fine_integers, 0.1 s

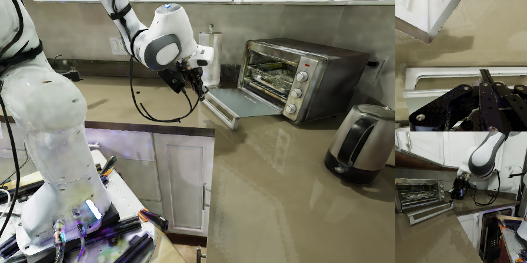R 496 60 116, 45 9 -89, 15 97 17, 0. Camera -17 -488 425, 57 63 -53, 75 -67 1
49568,6018,11578,2625,26688,1843,0

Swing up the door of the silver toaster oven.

52548,7579,10166,2951,26214,2016,46
